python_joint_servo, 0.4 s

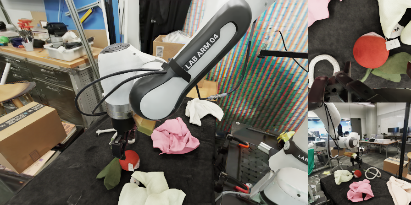R joints 21 24 7 -114 -6 138 14, 532 288 108, 0 0 -100, -33 95 0, 84. Camera 292 545 540, 40 -72 -56, -86 -51 4
arm.servo_j([0.369, 0.424, 0.130, -1.987, -0.099, 2.407, 0.241])
arm.gripper.move(0.084)

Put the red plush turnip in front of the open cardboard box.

arm.servo_j([0.371, 0.536, 0.120, -1.979, -0.126, 2.511, 0.237])
